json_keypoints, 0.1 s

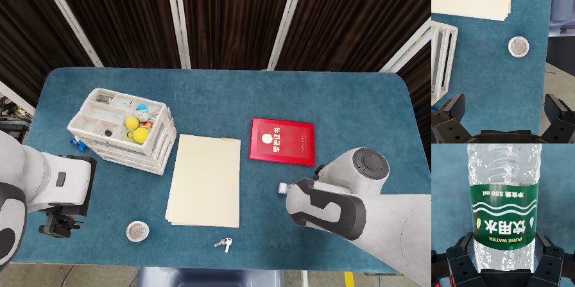R 382 -329 40, -1 0 -100, -97 24 1, 61. L 325 249 306, -2 0 -100, -100 2 2, 85. Camera 243 -28 859, 35 0 -94, -1 -100 0
{"right": {"points": [382.9, -329.0, 159.8, 421.0, -338.9, 39.5, 342.8, -319.9, 40.1]}, "left": {"points": [327.6, 248.7, 426.4, 272.5, 250.1, 307.6, 377.4, 247.5, 305.2]}}

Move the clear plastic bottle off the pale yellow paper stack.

{"right": {"points": [383.5, -329.6, 154.7, 402.7, -334.4, 34.6, 362.8, -324.8, 34.8]}}
